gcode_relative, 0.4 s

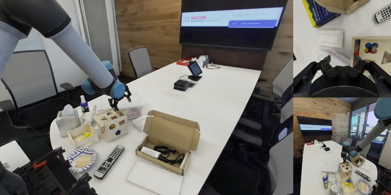R 642 152 167, 30 -7 -95, -93 22 -31, 85. Camera 84 -487 650, 69 56 -46, 62 -78 -2

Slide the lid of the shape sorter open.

G91 G1 X-1.3 Y-1.0 Z-15.9
